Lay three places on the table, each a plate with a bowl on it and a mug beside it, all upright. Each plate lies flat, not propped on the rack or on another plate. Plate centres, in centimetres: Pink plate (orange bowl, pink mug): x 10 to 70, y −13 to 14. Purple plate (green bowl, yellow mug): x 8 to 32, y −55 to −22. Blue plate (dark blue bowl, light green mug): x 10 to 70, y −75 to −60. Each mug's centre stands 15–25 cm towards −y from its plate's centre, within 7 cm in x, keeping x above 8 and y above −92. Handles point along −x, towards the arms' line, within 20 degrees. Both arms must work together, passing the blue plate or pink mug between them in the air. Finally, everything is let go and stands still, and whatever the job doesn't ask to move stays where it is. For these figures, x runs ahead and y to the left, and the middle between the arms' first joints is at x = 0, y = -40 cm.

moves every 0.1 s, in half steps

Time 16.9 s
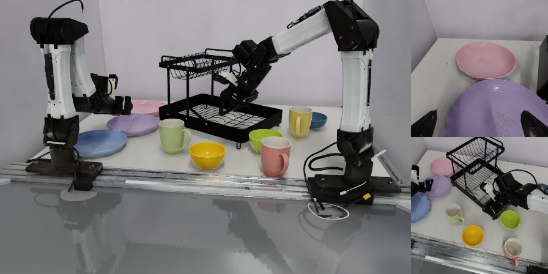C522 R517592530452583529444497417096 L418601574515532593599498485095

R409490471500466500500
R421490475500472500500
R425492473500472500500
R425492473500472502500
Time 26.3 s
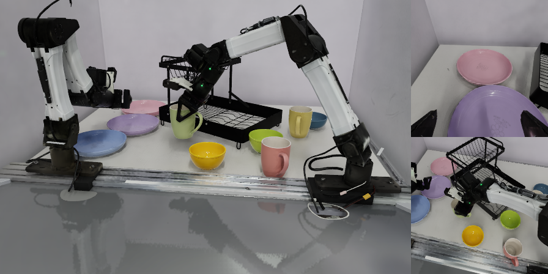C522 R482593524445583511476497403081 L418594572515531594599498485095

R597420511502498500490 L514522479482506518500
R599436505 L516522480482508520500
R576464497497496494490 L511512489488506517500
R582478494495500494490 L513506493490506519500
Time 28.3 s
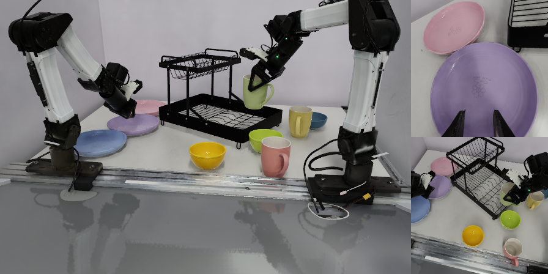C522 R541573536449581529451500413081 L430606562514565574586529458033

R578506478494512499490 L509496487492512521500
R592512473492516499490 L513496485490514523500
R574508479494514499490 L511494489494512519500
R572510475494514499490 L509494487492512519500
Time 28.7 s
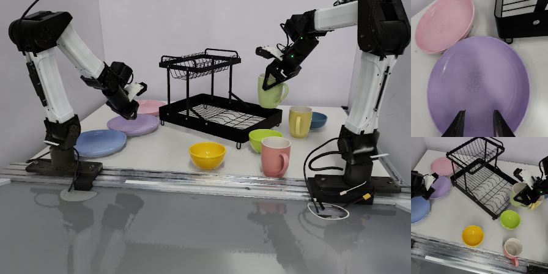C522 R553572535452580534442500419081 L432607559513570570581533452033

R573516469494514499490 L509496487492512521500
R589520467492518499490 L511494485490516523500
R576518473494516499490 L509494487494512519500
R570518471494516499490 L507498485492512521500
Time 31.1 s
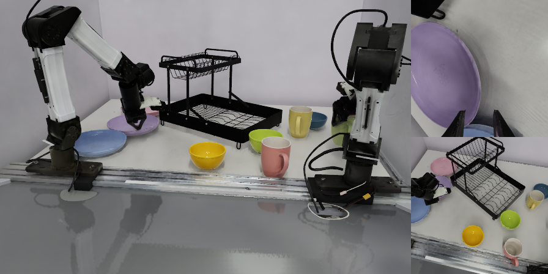C522 R610598514487581557403500477081 L439612547500588547537544418033

R499540492 L498498498499502506500
R498532496 L498498498499502506500
R496530498
R493534495496498504490
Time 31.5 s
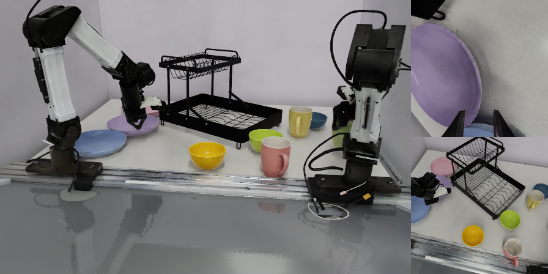C522 R611601514488580559402502478081 L439612547499588547536544418033

R491540491494498505490 L498502498
R491536491493498507490
R491536491493498507490
R491538491493498507490
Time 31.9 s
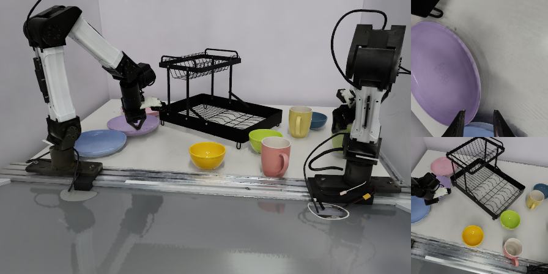C522 R611603514488580559402502478081 L439612547497589546535544417033

R491534491493498507490
R491530489493498507490
R491524491493498507490
R491522491493498507490
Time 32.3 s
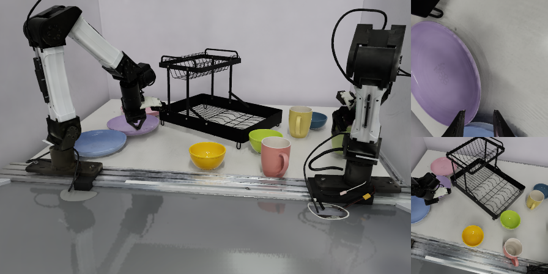C522 R611604515489580559402502478081 L439612547497589546535544417033

R489522489493498507490
R489524487493498507490
R489520487493498507490
R491514491494498505490
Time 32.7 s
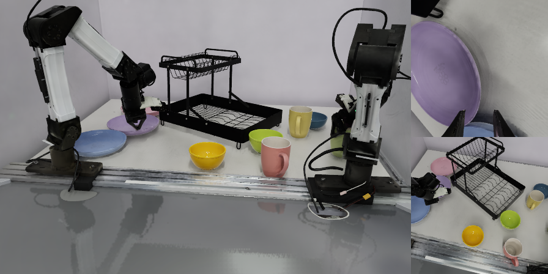C522 R610607514487581557403500478081 L439612547497589546535544417033

R496504496
R498502496
hold
hold
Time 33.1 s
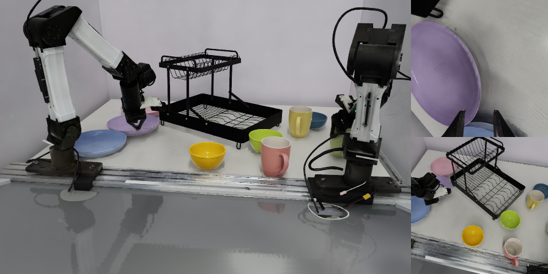C522 R610607514486581557403499477081 L439612547497589546535544417033

hold
hold
hold
R500500498498500500516 L499518510
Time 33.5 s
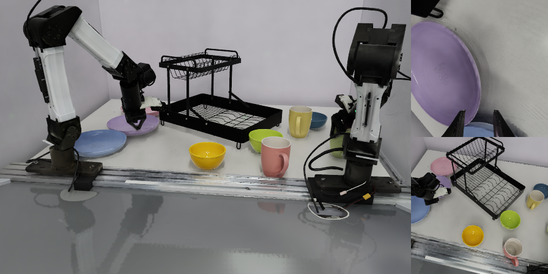C522 R610607513486581557403499477081 L439612547497589546535544417033

R500500498498500500516 L500536520
R500500498500500500515 L498548526
R504500496 L499550528
R505482489 L497538526
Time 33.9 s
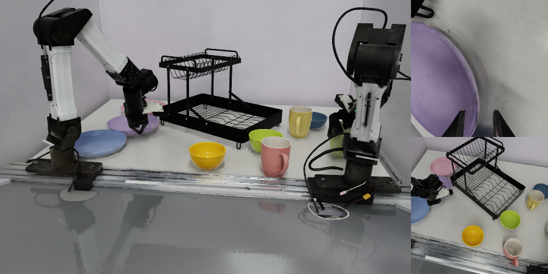C522 R609607514485580558403498476094 L439618550496589546534544417033

R506462483 L496532520
R506436477 L495522511
R505420471 L494516503
R499426464492498503500 L492512499
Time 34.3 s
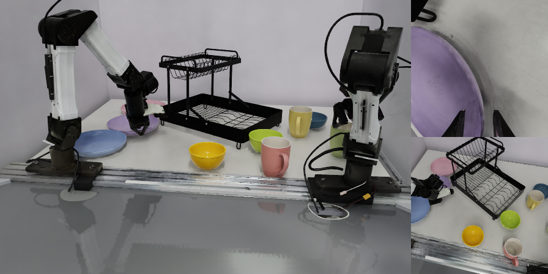C522 R612597513488578561403502478094 L440620552497588548535546418033

R492438459488498505500 L491514495
R470464463482488504500 L489514493498500498492
R455484470478480504500 L489516493496500498492
R435502476474468498460 L489514493496500500469
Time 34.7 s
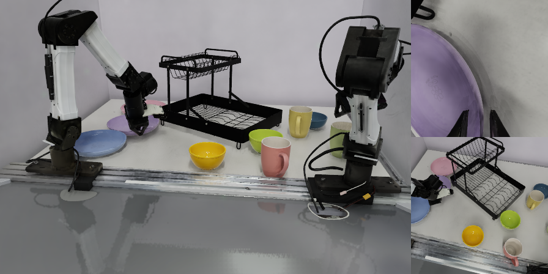C522 R609587510485580558404502473087 L439621552497588548535545418019

R426512481471460495460 L496508496498500500473
R426516483471458489460 L498504496498502500487
R434520484472460485480 L498504498
R444520483474464480486 L498486498
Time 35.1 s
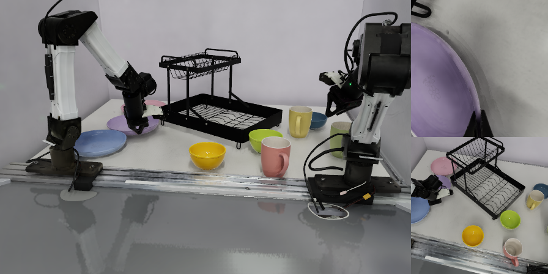C522 R596588509473585545414500449038 L439621552498588547534545417003

R454516484478468478500 L498474498
R469512487482476480500 L498468498
R483508488488484481500 L498458498
R493508489491490485500 L500450500
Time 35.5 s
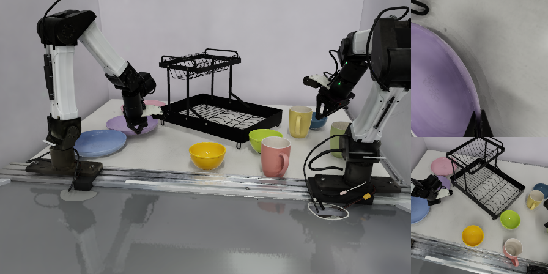C522 R589589509472589536423501436036 L438621551498589546534544417003

R497508488491494485500 L502444504
R499508490491494487500 L505442510506498497497
R499506492491494487500 L505442514508498497497
R499506492491496489500 L506442516510498497497
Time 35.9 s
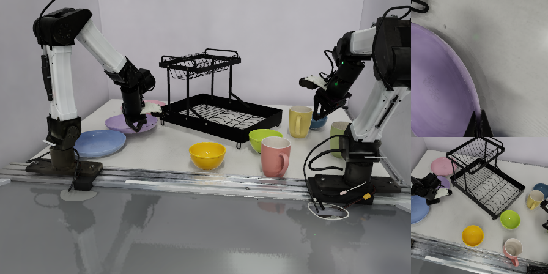C522 R586590508472590534427503432036 L438618549497590543533541415003

R497506492491496489500 L508442517510496497497
R499506492493496489500 L508442519510496497497
R503506494493498489500 L510446521510498497497
R507504493493500491500 L508450519512498495497
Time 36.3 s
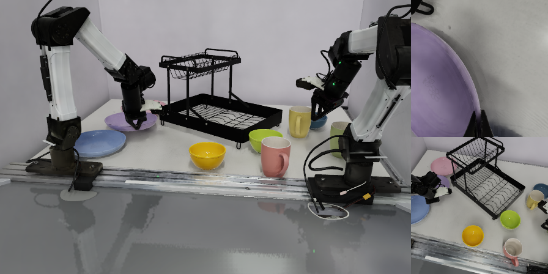C522 R585590508472591532429503429036 L438616549497591542533541415003

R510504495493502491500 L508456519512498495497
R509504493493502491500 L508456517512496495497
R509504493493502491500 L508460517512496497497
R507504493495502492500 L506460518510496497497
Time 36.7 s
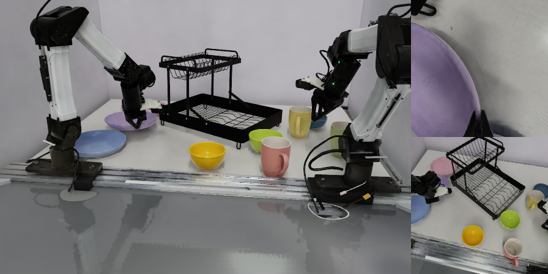C522 R585590508474592531430504429036 L438615549497591542533541415003

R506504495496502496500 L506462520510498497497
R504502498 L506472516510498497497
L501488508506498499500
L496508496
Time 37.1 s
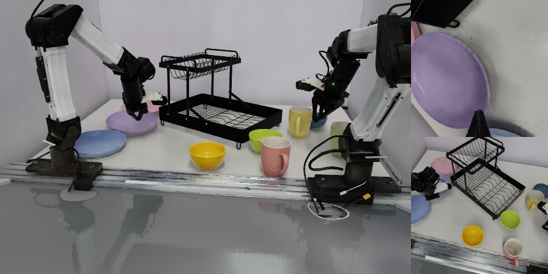C522 R586591507476593529430504429036 L439609553499588548535546418000

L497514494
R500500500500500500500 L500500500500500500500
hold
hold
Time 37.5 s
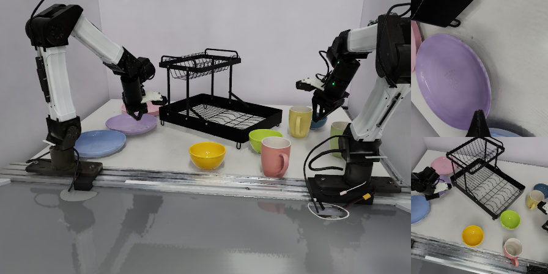C522 R586591507476593529430504429036 L439608553499587548535546418000

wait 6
L485504485495512511534
L469510471492524521534
L456516462489532527526
L445526455485534532500
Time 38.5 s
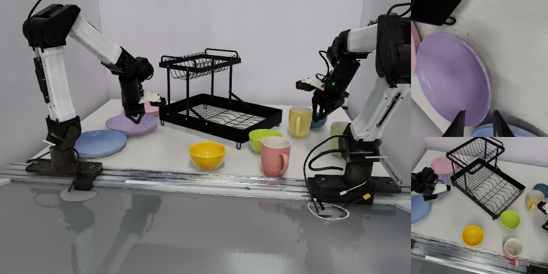C522 R586591507476593529430504429036 L437608551498588548526547416033

L453544472486526525500
L467560491488520519500
L478568506491514513500
L487570515493510509500
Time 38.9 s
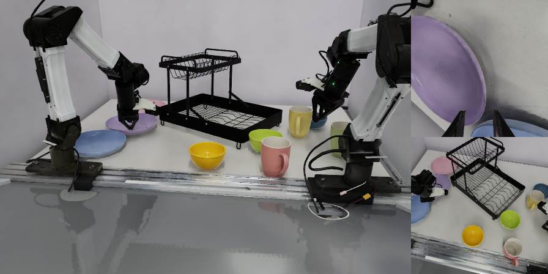C522 R586591507476593529430504429036 L432614550493589545516545412033

L493560513494508505500
L497548510498508502500
L498532504498506500500
L498526498498506502500
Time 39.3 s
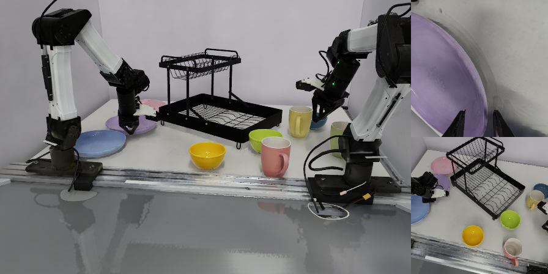C522 R586591507476593529430504429036 L431619553493589545515546412033

L497522494496506502500
L497522490494506503500
L495524488492506503492
L495524486492506503492
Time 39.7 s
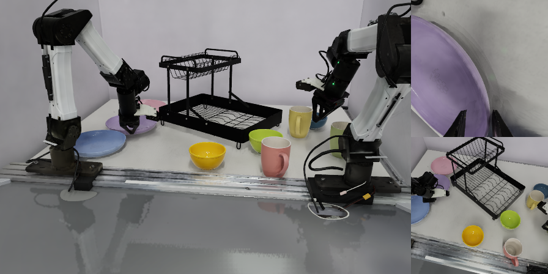C522 R586591507476593529430504429036 L431620553493589546514546412028

L493520487492504503469
L497512490496502502474
L500504498498502500487
hold
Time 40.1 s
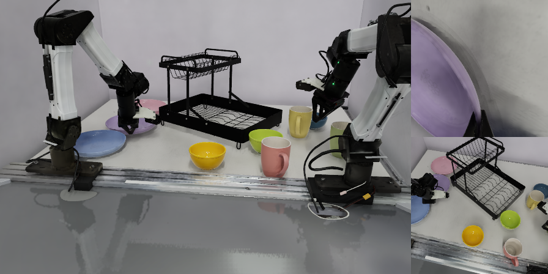C522 R586591507476593529430504429036 L431621552493589544512545411004

L500484498
L500466498
L500440498
L502412500
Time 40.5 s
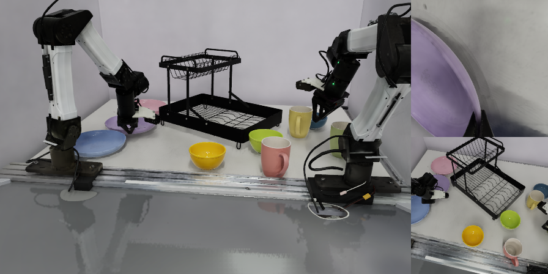C522 R586591507476593529430504429036 L430620551493591542511542410004

L502418504
L503434512506498497497
L501456510506498499497
L499470508506498499497
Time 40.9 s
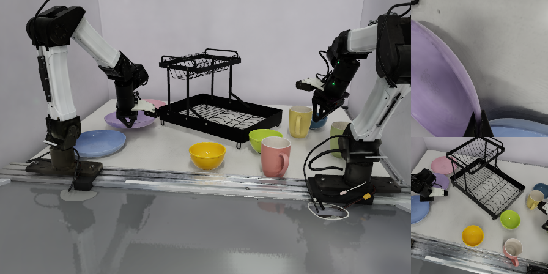C522 R586591507476593529430504429036 L430615550493592540511540409004

L503468514508498499497
L506466518510498497497
L506466520510498497497
L504470518510498497497
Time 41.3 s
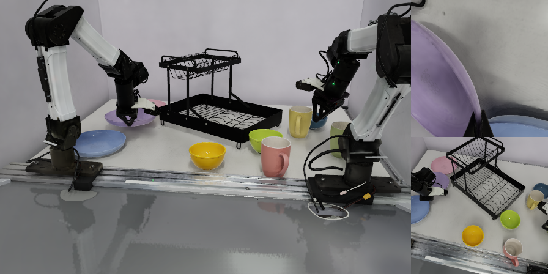C522 R586591507476593529430504429036 L431612551494591541511542410004

L501482512508498499497
L496496504
L496502500
L496504500
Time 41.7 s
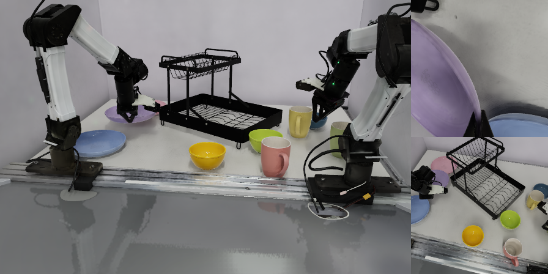C522 R586591507476593529430504429036 L431610552494590543512544411004

L498504500
L498504498
L500504498
L500504498
L500504498
L500504498
L500504498
L500504498
L491492485500496500504
L481478472504494502500
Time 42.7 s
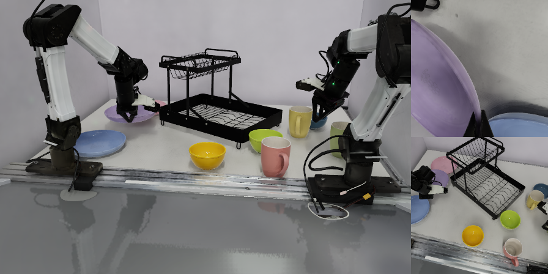C522 R586591507476593529430504429036 L431610552494590544512544411004

L475472448504496502500
L471468430502498504500
L486482413500510504500
L501498401496520504500
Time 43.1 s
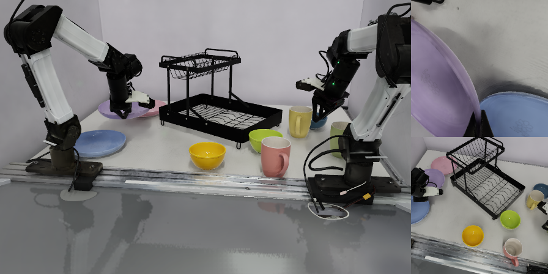C522 R586591507476593529430504429036 L428604543495587549511549413004

L504510415493520507500
L518512420493528507500
L529510425494534505500
L526512437494530505500
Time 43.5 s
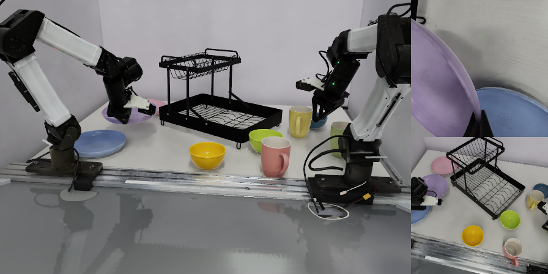C522 R586591507476593529430504429036 L432605532502587548497548413004

L534510436494536505500
L544508439494540505500
L535512448494534505500
L541514442495538507500
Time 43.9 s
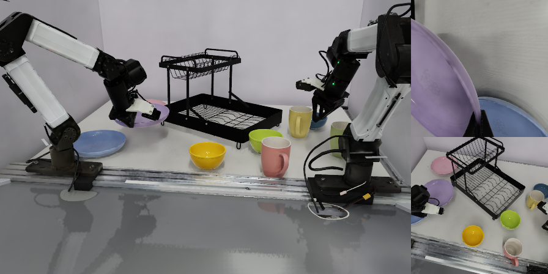C522 R586591507476593529430504429036 L439604524510587548482549414004

L544518439493538507500
L539518446493534507500
L542526438493538507500
L540534436491540509500
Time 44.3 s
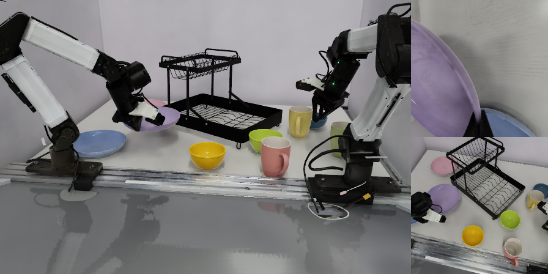C522 R586591507476593529430504429036 L446606517517588545468548418004

L536536440491536509500
L551532445493536507500
L560526456496534502500
L565526466498530500500
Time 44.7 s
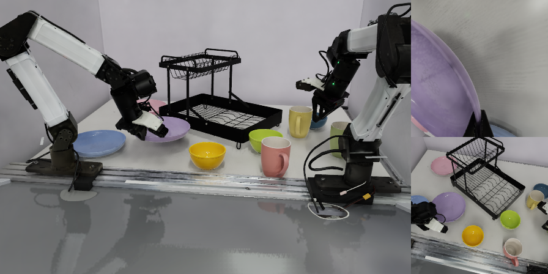C522 R586591507476593529430504429036 L451610510519590540455544423004

L566522476500526496500
L553524487499518494500
L544526494499514492500
L531522493499512494500
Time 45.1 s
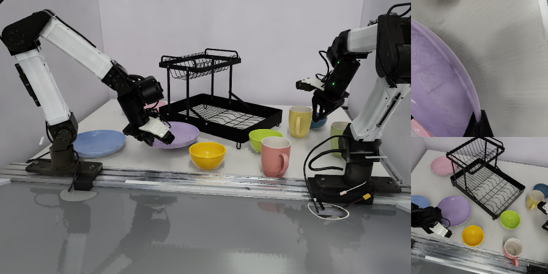C522 R586591507476593529430504429036 L458614508523589539448545427004

L521526492500510496500
L513528491498508498500
L509530489498508500500
L507530491498508500500
